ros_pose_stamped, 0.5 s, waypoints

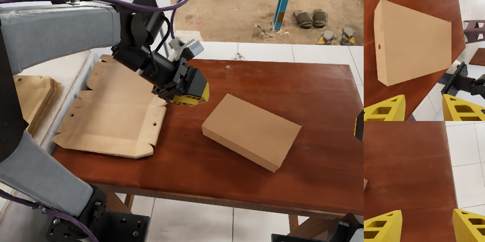R 211 -299 140, 49 -11 -86, -12 -99 5, 45. L 260 42 142, -4 -75 -66, -30 -62 72, 31. Camera -84 -4 542, 57 15 -81, 15 -99 -8
right_pose: {position: {x: 0.2108, y: -0.2994, z: 0.1399}, orientation: {x: 0.964, y: -0.051, z: 0.258, w: 0.041}}
right_gripper: {position: 0.0447}
left_pose: {position: {x: 0.2598, y: 0.0416, z: 0.1424}, orientation: {x: 0.898, y: -0.148, z: 0.047, w: 0.411}}
left_gripper: {position: 0.0311}

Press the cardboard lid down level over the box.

right_gripper: {position: 0.0460}
left_pose: {position: {x: 0.2594, y: 0.0423, z: 0.1522}, orientation: {x: 0.892, y: -0.148, z: 0.041, w: 0.425}}
left_gripper: {position: 0.0321}
